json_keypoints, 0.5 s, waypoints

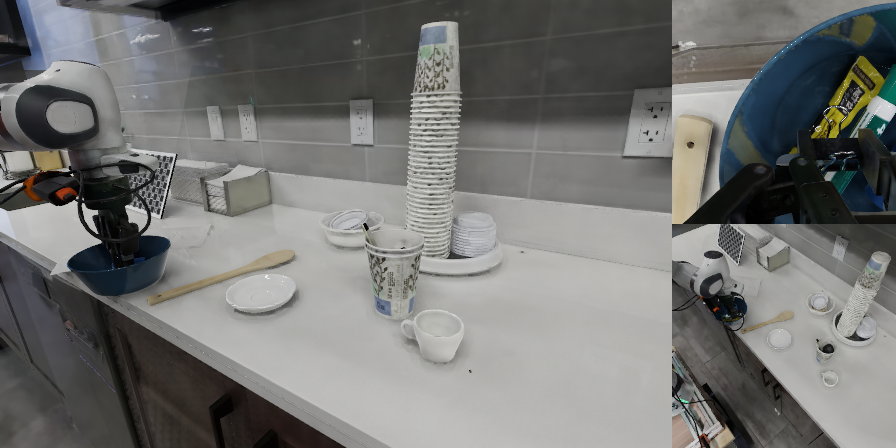R 405 149 52, -3 0 -100, 4 100 0, 32. Camera 143 -568 332, 75 58 -33, 60 -80 -5
{"arm": {"points": [407.7, 148.9, 171.9, 403.6, 123.5, 51.8, 405.7, 175.5, 52.0]}}

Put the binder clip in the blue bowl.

{"arm": {"points": [399.4, 149.9, 161.5, 398.7, 117.6, 41.2, 400.4, 184.5, 41.8]}}
